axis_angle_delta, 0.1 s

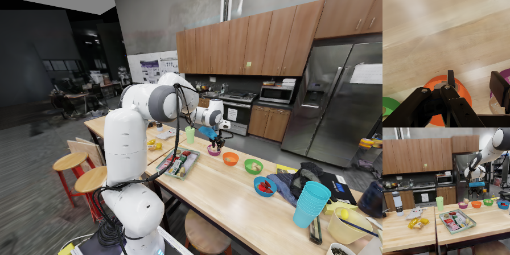R 591 -64 161, 3 -2 -100, 43 90 -1, 46. Camera -127 -335 701, 75 49 -44, 52 -85 -5

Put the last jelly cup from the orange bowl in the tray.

position: 4.0 -2.6 0.1; rotation: 0.25 0.24 -0.94 6.2; gripper: 4.5
